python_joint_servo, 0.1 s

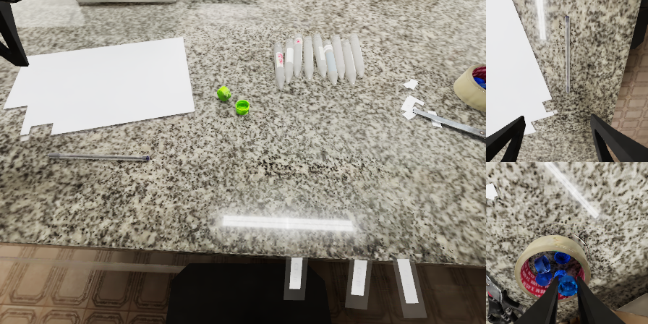R joints -117 67 120 -95 -98 16 84, 517 -388 46, 1 0 -100, 65 -76 1, 20. L joints 136 -63 -122 121 109 -41 -88, 388 265 119, 1 0 -100, -100 3 -1, 69. Torso joints 100. Base. Camera 220 27 258, 50 0 -87, 1 -100 1
right.servo_j([-2.049, 1.168, 2.097, -1.657, -1.711, 0.279, 1.465])
right.gripper.move(0.020)
left.servo_j([2.368, -1.107, -2.138, 2.107, 1.903, -0.708, -1.535])
left.gripper.move(0.069)
torso.move(0.100)
base.move(0.000, 0.000, 0.000)

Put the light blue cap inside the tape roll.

right.servo_j([-2.042, 1.168, 2.099, -1.657, -1.705, 0.276, 1.456])
right.gripper.move(0.035)
left.gripper.move(0.070)
